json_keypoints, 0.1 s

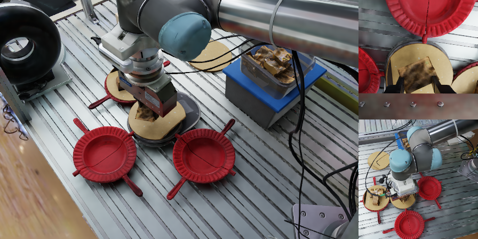R 555 134 96, 1 0 -100, 99 15 0, 41. Camera 141 399 729, 44 -39 -81, -65 -76 2
{"arm": {"points": [554.2, 134.0, 215.7, 524.7, 129.2, 95.6, 584.9, 138.1, 95.9]}}

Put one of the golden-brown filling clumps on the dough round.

{"arm": {"points": [553.2, 134.1, 205.2, 543.8, 132.3, 85.2, 563.6, 135.2, 85.3]}}
